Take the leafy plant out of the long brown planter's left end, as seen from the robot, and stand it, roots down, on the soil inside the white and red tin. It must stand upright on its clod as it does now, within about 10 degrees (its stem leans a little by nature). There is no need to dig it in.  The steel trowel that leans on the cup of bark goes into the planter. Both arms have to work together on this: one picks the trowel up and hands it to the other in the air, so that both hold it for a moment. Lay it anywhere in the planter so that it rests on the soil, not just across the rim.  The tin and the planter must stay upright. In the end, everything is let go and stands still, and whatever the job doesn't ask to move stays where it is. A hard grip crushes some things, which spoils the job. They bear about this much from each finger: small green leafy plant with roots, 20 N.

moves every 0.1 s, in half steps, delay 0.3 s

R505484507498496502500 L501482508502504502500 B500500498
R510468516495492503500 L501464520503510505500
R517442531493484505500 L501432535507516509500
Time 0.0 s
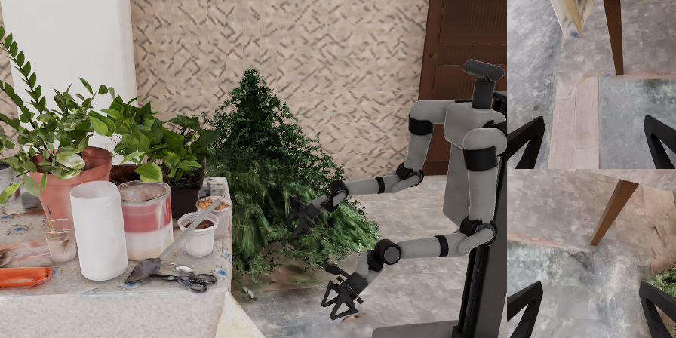C520 R534729706427568501482478596089e650673715 L554727568429565475486522597089e669674596

R527430545491480505500 L508420542509522509500
R533418550491478507500 L508408550508526511500
R533416546491476507500 L511406548508526511500
R536418542489474506500 L510406550508526511500
R534416542489474506500 L511404546508524511500
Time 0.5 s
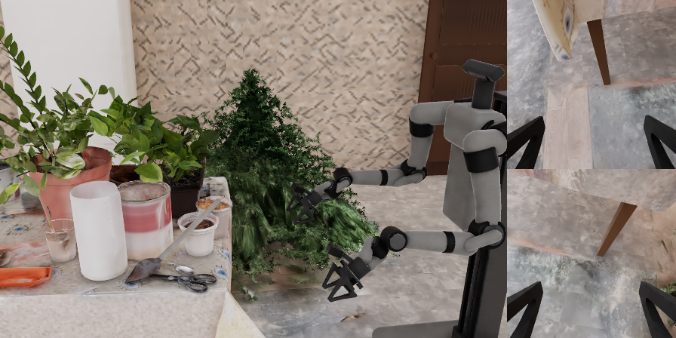C520 R536715711424563487472485595089e656672724 L554712575422562487497516599089e674674593

R534416540489474506500 L509402548510524512500
R533414534489474508500 L508402550510526512500
R533414535489474508500 L509400548508526511500
R533414534489474506500 L507398548508524513500
R531412533489474506500 L504392549508524513500
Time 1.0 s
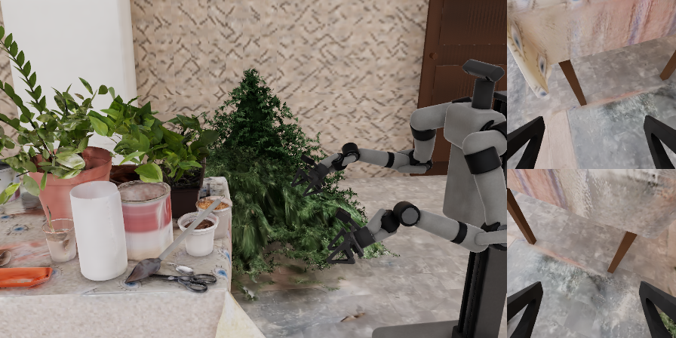C520 R543689723424553462451493587089e667666739 L556685589416553513520507598089e679671585

R529410533487474508500 L504392549510526514500
R529412535487474508500 L504390549510526514500
R528414539489474508500 L507392548508524513500
R529412535489474508500 L506390552508526515500e471474475
R527408537487476508500 L504390551510526516500e468472475
